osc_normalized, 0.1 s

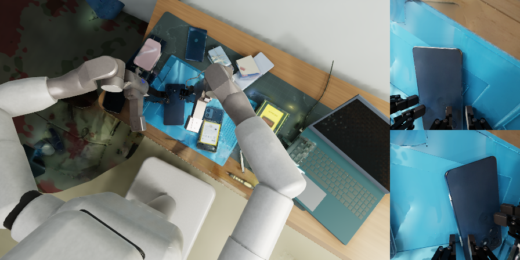R 464 84 17, -8 41 -91, -18 89 42, 18. L 421 154 17, 17 -37 -91, -38 83 -41, 20. Camera 220 -79 892, 17 8 -98, 44 -90 0

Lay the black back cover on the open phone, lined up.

[0.001, 0.000, 0.003, 0.000, 0.000, 0.000, 0.47, 0.000, 0.000, 0.000, 0.000, 0.000, 0.000, 0.43]
